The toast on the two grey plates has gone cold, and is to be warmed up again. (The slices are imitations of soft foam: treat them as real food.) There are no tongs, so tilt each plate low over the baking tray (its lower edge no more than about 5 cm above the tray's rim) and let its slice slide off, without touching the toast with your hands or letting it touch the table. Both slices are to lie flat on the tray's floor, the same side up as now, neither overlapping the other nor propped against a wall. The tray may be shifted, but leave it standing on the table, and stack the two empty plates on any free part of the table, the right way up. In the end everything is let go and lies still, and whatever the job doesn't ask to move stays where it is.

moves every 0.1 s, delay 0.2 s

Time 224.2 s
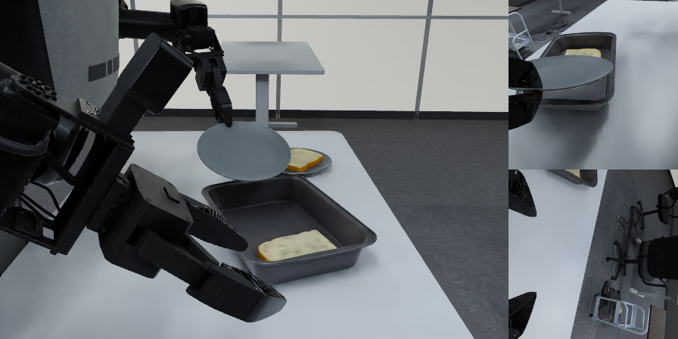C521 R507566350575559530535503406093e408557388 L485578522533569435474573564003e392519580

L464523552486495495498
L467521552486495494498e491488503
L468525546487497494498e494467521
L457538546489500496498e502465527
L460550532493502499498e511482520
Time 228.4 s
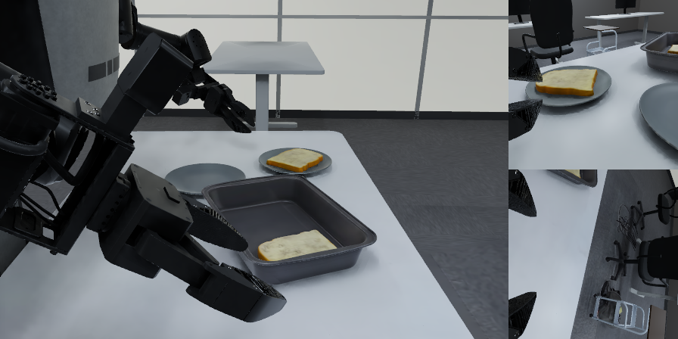C521 R507566350575559530535503406093e408557388 L501601591570549448461587530021e412523583

L504501499
hold
hold
hold
L501502500
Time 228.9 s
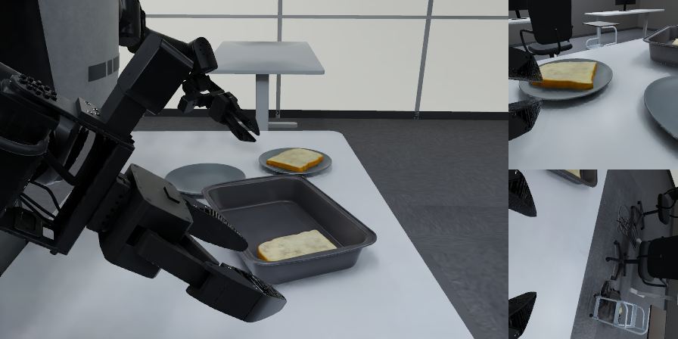C521 R507566350575559530535503406093e408557388 L504605589569550448460587530021e417525582

L502504499
L505510496
L507515494
L510517491
L511518490
L513512490
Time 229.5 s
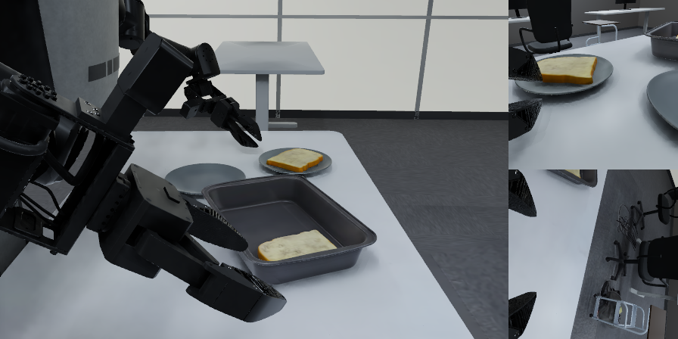C521 R507566350575559530535503406093e408557388 L505610588569550448460586531021e420527581

L513507490
L514502491
L514501490
L509499493499500500480
L504499497499500500480
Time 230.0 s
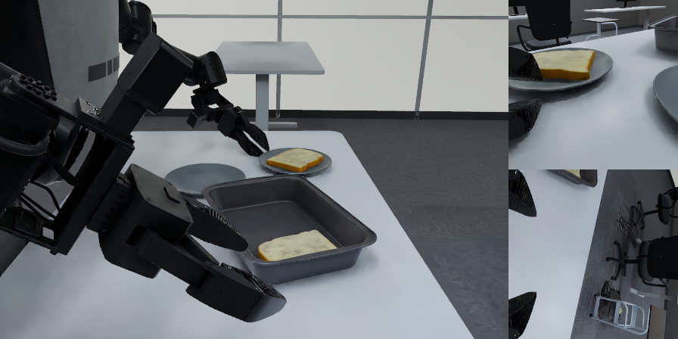C521 R507566350575559530535503406093e408557388 L511615583569551448460586531021e425530578

L501499500500500500486
hold
hold
hold
hold
